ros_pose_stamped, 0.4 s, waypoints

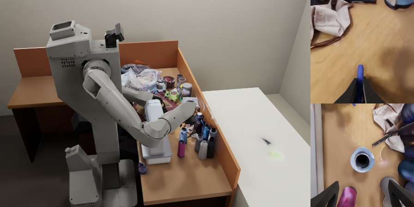R 535 -143 177, 1 36 -93, 100 -1 0, 66. L 497 65 14, 46 -59 -67, -80 -60 -2, 8. Camera 115 -1531 1334, 13 82 -56, 99 -15 0
right_pose: {position: {x: 0.5351, y: -0.1434, z: 0.1772}, orientation: {x: -0.700, y: -0.691, z: -0.130, w: 0.125}}
right_gripper: {position: 0.0663}
left_pose: {position: {x: 0.4968, y: 0.0655, z: 0.0139}, orientation: {x: 0.815, y: -0.412, z: 0.369, w: 0.174}}
left_gripper: {position: 0.0085}

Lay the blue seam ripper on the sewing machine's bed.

right_pose: {position: {x: 0.5351, y: -0.1434, z: 0.1771}, orientation: {x: -0.700, y: -0.691, z: -0.130, w: 0.125}}
right_gripper: {position: 0.0670}
left_pose: {position: {x: 0.4874, y: 0.0623, z: 0.0329}, orientation: {x: 0.813, y: -0.414, z: 0.368, w: 0.180}}
left_gripper: {position: 0.0039}
